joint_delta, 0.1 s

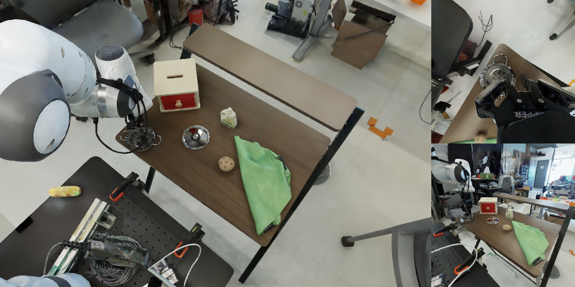R joints 18 34 10 -122 -13 154 88, 491 275 34, -2 2 -100, 77 64 0, 37. Camera 265 -275 915, 35 30 -89, 65 -76 0

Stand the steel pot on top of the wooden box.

R518508479498481517513501
